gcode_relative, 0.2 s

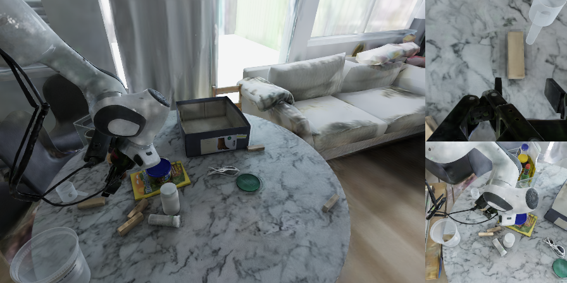R 426 20 67, -44 38 -81, 66 75 0, 54. Camera 237 -516 577, 66 47 -58, 58 -81 0

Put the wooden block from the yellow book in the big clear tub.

G91 G1 X-0.5 Y1.1 Z-1.5 A0.0 B0.0 C0.0 S54.3
